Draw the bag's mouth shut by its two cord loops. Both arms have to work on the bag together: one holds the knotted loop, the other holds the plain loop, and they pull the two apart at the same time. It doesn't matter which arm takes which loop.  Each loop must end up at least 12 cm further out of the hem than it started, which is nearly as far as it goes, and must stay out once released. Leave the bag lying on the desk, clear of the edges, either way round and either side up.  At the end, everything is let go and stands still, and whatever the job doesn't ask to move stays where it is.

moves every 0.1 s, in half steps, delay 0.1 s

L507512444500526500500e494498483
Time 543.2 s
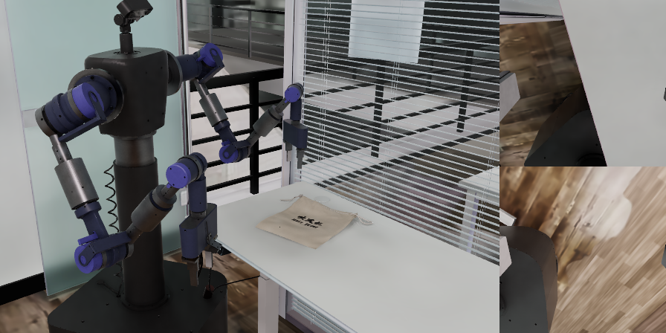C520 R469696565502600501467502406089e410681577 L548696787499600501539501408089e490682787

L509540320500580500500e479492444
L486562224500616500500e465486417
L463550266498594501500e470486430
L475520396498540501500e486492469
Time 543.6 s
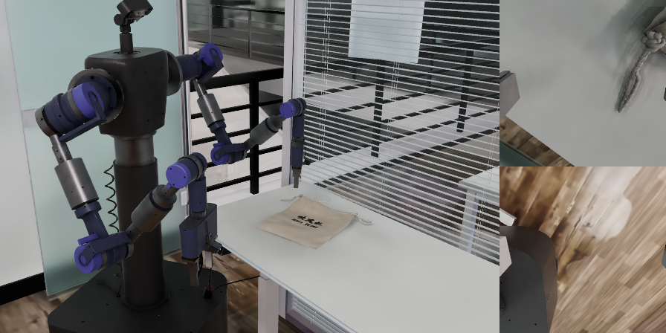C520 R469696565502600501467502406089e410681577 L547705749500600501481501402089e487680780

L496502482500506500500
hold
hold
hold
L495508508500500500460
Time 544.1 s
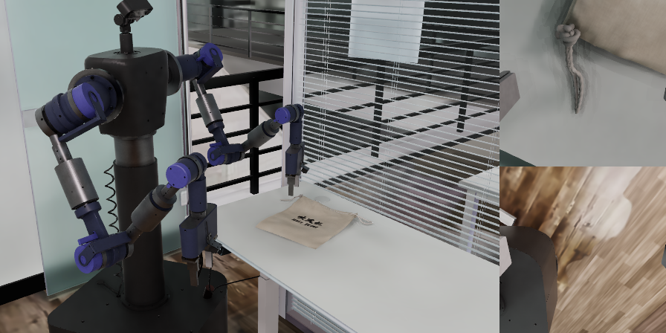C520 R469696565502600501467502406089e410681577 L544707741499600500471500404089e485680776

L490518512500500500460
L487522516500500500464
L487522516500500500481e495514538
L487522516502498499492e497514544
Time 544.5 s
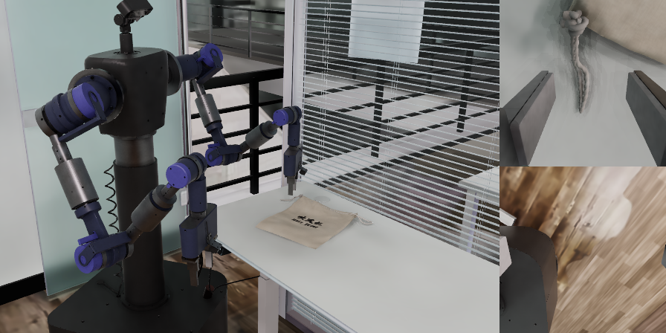C520 R469696565502600501467502406089e410681577 L542711743500600500472500404038e483682780

L491514512
L497518503
L500526500
L501518502e503506525
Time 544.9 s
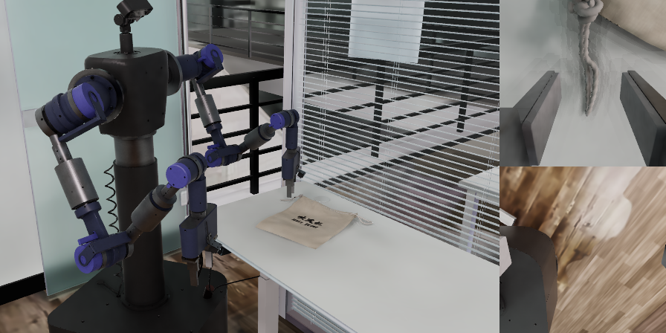C520 R469696565502600501467502406089e410681577 L541714744500600501472501404036e482683784

L501512502e510504526
L501514502
L498512501
L501508502
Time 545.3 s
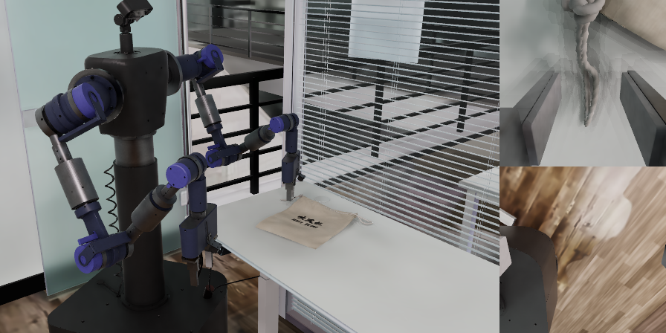C520 R469696565502600501467502406089e410681577 L541717744500600501472501404036e483684788

L501504502500500500464
L500500500500500500464e506500511
L500500500500500500482e505500509
L501500502500502500487
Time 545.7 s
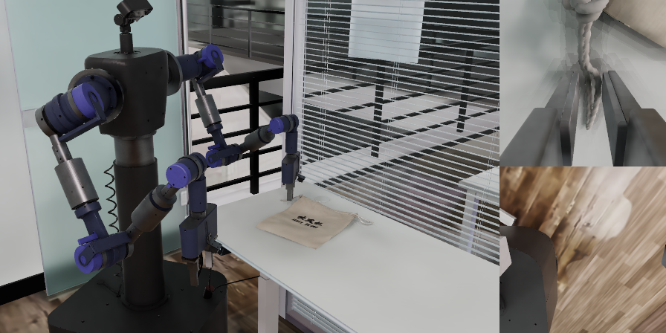C520 R469696565502600501467502406089e410681577 L541718744500600501472501404013e483684789

L500500500500500500487
L500500500500500500487
L509494497500512500490
L518488491500522500490
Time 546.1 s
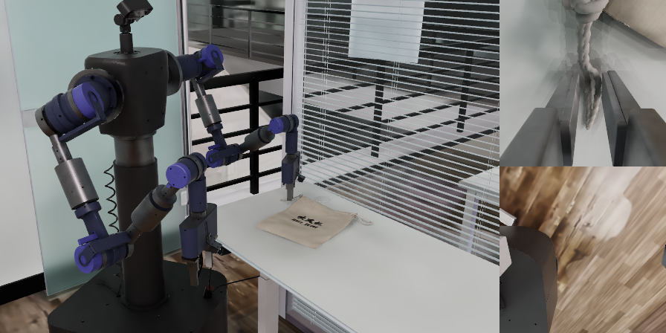C520 R469696565502600501467502406089e410681577 L541718744500600501470501405013e484684789

L519484489500526500490
L521484488500526500490
L522492490500526500490
L522496490500526500490
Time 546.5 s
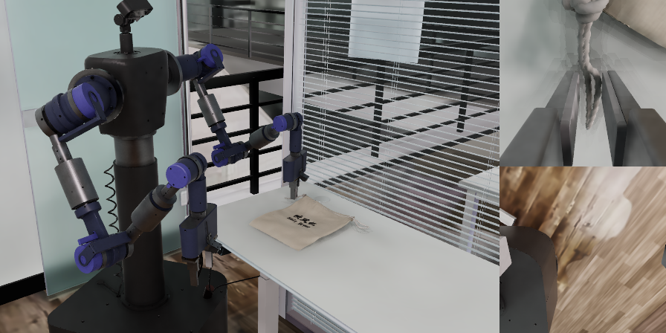C520 R469696565502600501467502406089e410681577 L545715742500600501453501412013e489682790

L522498490500524500490
L521500488499524498490
L519500489500526500490
L520500491500526500490
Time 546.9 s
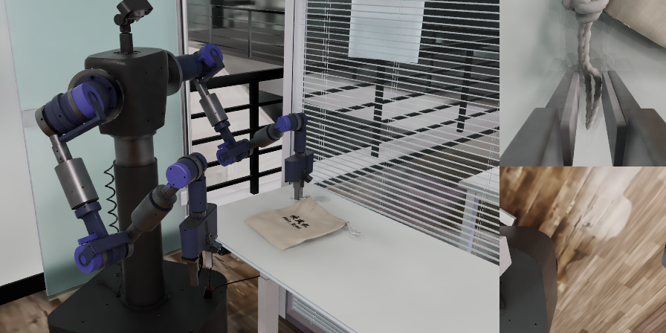C520 R469696565502600501467502406089e410681577 L549715740500600501437501423013e495680791

L522498490500526500490
L520498491500524500490
L512498493500514500490
L511500494500512500490
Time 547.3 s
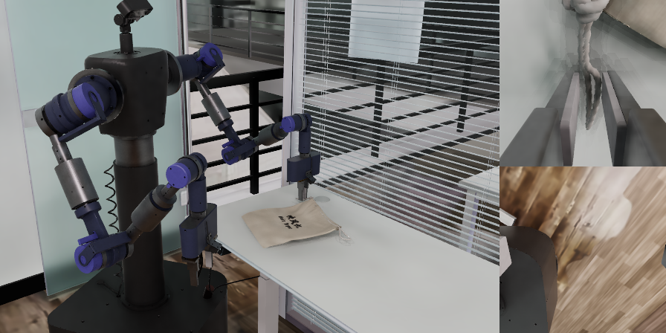C520 R469696565502600501467502406089e410681577 L553715738500600501424501435013e499677791

L512500493500518500490
L512500493500516500490
L512500493500514500490
L512500493500514500490
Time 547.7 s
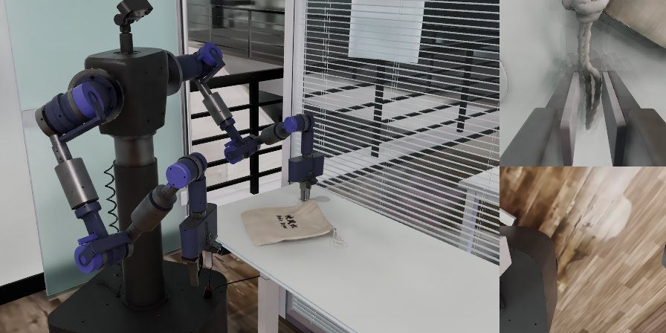C520 R469696565502600501467502406089e410681577 L556715737500600501417500444013e502676792

L511498494500514500490
L509498495498512501490
L509500495500510500490
L508500497500510500490
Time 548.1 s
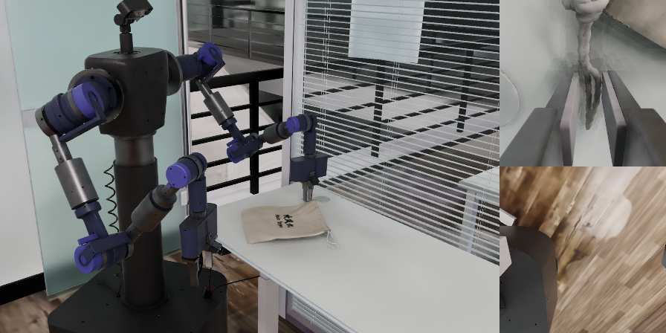C520 R469696565502600501467502406089e410681577 L558715736500600501412500452013e504674792

L508500497500510500490
L508500497500508500490
L505500496500506500490
L505500496500506500490
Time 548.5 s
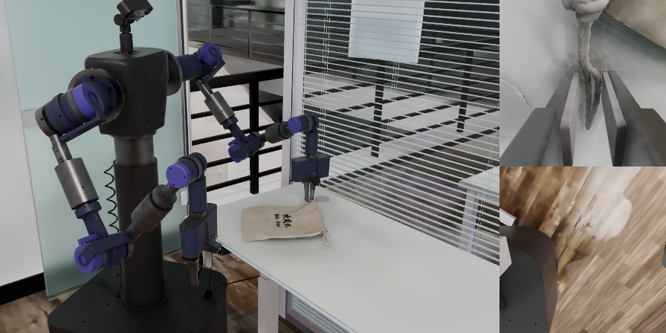C520 R469696565502600501467502406089e410681577 L559715735500600501409500458013e506673792

L503500497
L504500499500506500490
L504500499500506500490
L504500499500506500490
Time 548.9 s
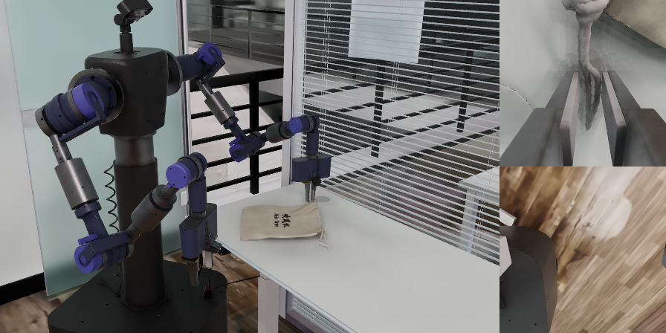C520 R469696565502600501467502406089e410681577 L560715735500600501408500461013e507673792

L504500499
L504500499500504500490
L505500496500506500490
L505500496500506500490
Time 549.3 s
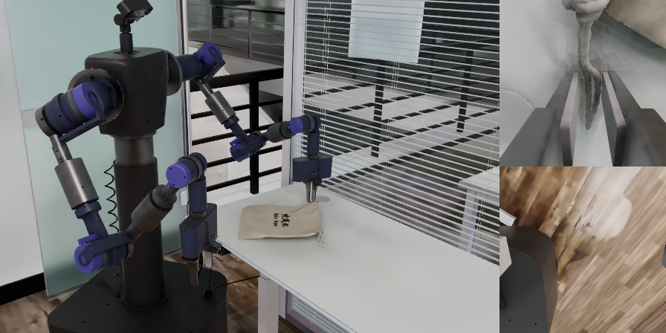C520 R469696565502600501467502406089e410681577 L561715734500600501406500465013e508672792

L504500499500506500490
L504500499500506500490
L504500499
hold
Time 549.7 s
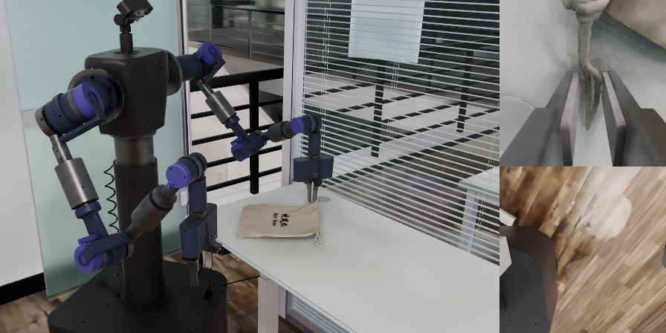C520 R469696565502600501467502406089e410681577 L562715734500600501405500469013e508671792

hold
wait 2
R504502501500502500500e503500501
R519504506502508499500e512498509
R538508512506516498500e523496517
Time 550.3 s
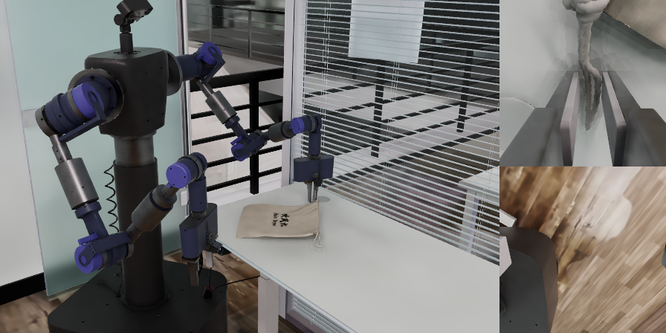C520 R470696565502600501465502406089e411681577 L562715734500600501405500469013e509671792

R557512517508522497500e533494526
R574516522508528497500e543492535
R588520532509532497500e550488543
R598522541509536497500e556484548
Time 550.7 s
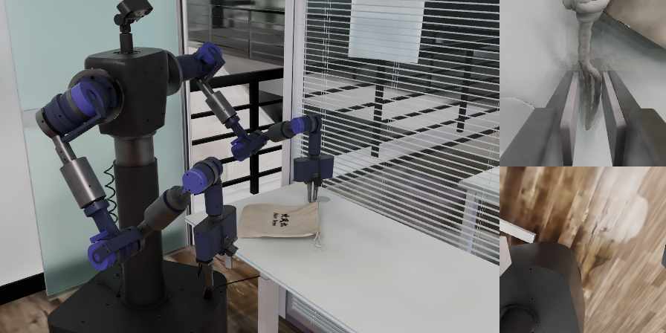C520 R483699569505600506448507415089e419679583 L562715734500600501405500469013e509671792

R606522551510540498500e562478554
R613520563511540500500e566472559
R617520574509538501500e568466563
R618518583507538502500e566460565
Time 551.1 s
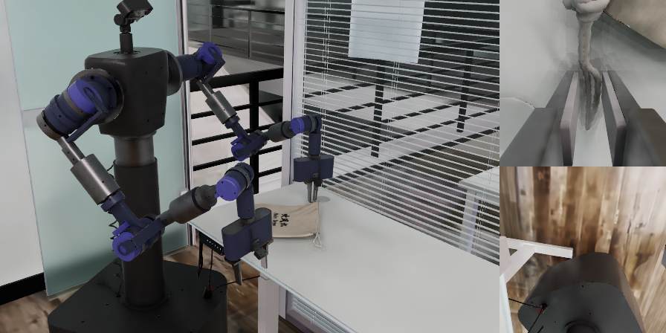C520 R505704580508599511425513435089e431674595 L562715734500600501405500469013e509671792

R613514595507538502500e565456568
R611508604504536501500e561450569
R605504613503532501500e558446570
R594500617501530502500e553444568
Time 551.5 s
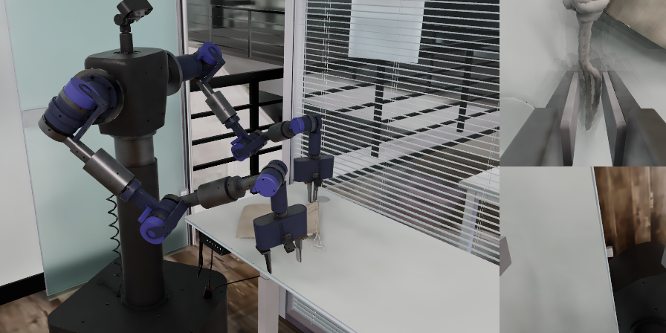C520 R529708600510599513409514461089e444665609 L562715734500600501405500469013e509671792

R586496620498526501500e546442566
R575492617497522497500e538444563
R565488613497520497500e530448559
R554488606497518497500e526448554
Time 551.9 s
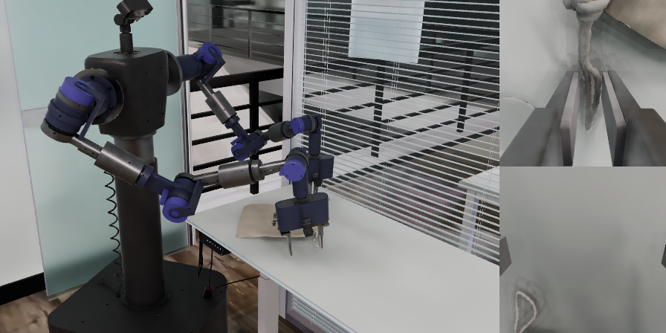C520 R546708624512599509403514480089e453654622 L562715734500600501405500469013e509671792

R544484597496514495500e520454548
R533486584496510495500e515462541
R526488565496508495500e512468532
R518492549499506496500e506476523
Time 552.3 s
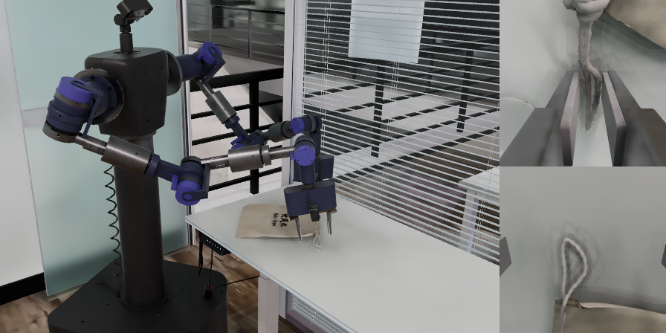C520 R555705643515599505402516491089e457645631 L562715734500600501405500469013e509671792

R510494528e505486513
R504498511e502494506
hold
hold
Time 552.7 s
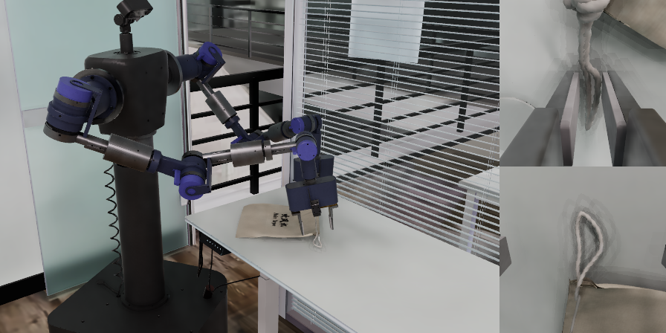C520 R557705648517598505402517492089e458642634 L562715734500600501405500469013e509671792

hold
hold
R500510506498500501460
R500518513498500501460
R502520516500498500467
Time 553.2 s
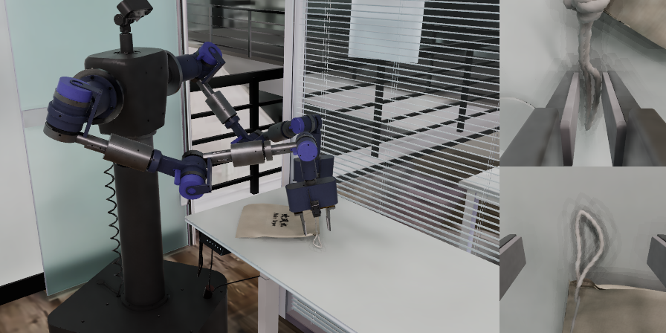C520 R557706649516599504402517492054e458641634 L562715734500600501405500469013e509671792

R501520515500498500485
R500518513500498500494
R500516513
R502514510e503504490
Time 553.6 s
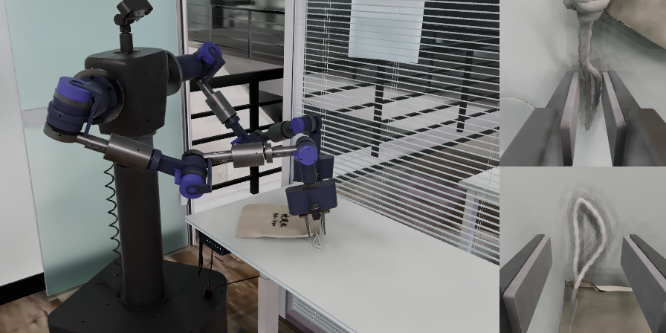C520 R557710652516599504402517491040e458641634 L562715734500600501405500469013e509671792

R502512510e502504489
R502512506497498499500
R502510506
R499506504
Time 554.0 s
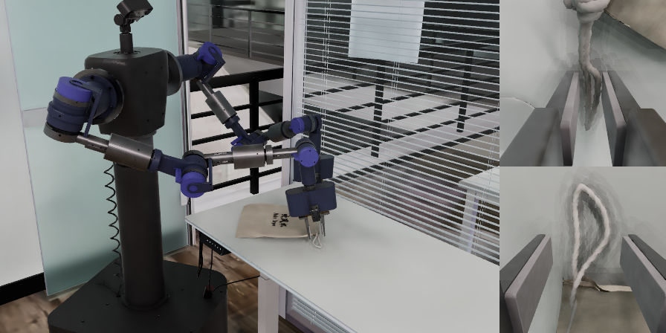C520 R557712654517599504402517490040e459641634 L562715734500600501405500469013e509671792

R499506503
R500510500
R500510500
R500510500
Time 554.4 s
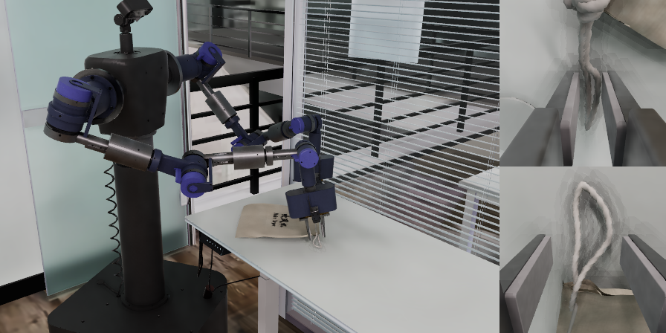C520 R557714654517598503402517490040e459641634 L562715734500600501405500469013e509671792

R500508500
R500506500
R500504500e502504489
R500506500e502504487
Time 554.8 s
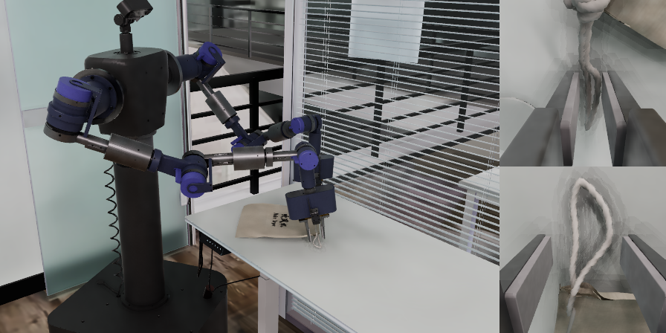C520 R557715655517598504402517490040e459642633 L562715734500600501405500469013e509671792

R501506496
R500504500
R500504500
R500506500
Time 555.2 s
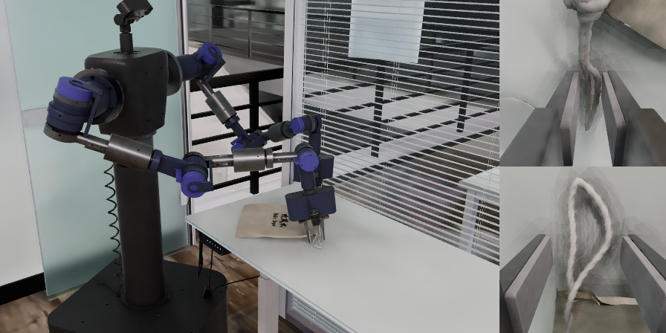C520 R557716655517598503402517490040e459642632 L562715734500600501405500469013e509671792

R500506500
R500504500
R500504500
R500506500
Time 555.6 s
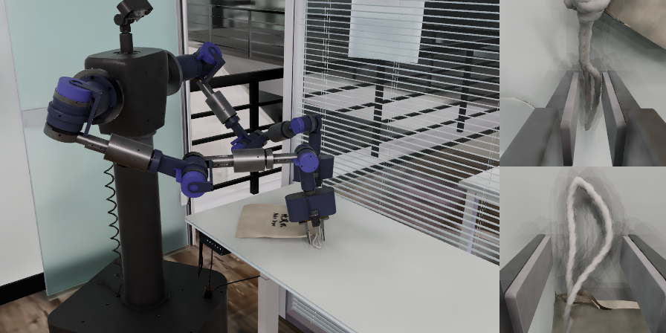C520 R557717655517598503402517490040e459642632 L562715734500600501405500469013e509671792

R500506500
R499504498
R500502500500500500460
R500502500500500500460
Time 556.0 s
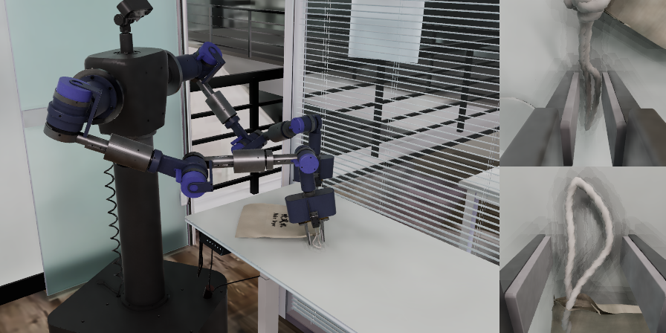C520 R557718655517598503402517490034e459642632 L562715734500600501405500469013e509671792

R500500500500500500472
R500500500500500500473
R500500500500500500473
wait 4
R504498488500494500490 L505500509500506500490
R509496478500488500490 L511500517499512498490
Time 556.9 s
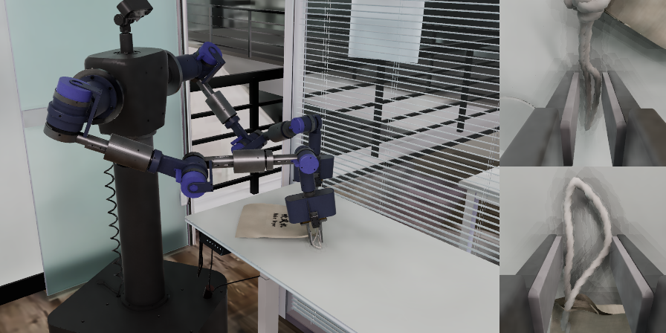C520 R557718654517599504402517489027e459642631 L562715734500600501405500470013e509671793

R509496478499490498490 L511500519499512498490
R509494478501490497490 L511500519500512500490
R508496476500488500490 L514500520500512500490
R509496478499490498490 L513500517499510498490
